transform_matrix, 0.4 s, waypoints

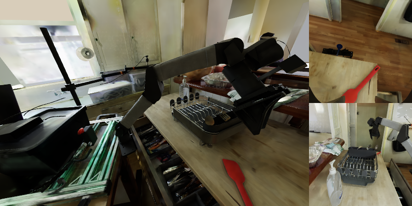R 349 -390 234, -6 -74 -67, -98 -10 19, 56. Camera 3 -467 452, 37 82 -43, 89 -45 -11
matrix: 0.205 -0.977 -0.058 0.349 -0.669 -0.097 -0.737 -0.390 0.715 0.190 -0.673 0.234; gripper: 0.056

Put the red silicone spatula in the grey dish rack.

matrix: -0.048 -0.980 -0.191 0.328 -0.770 0.158 -0.618 -0.407 0.636 0.118 -0.762 0.162; gripper: 0.055
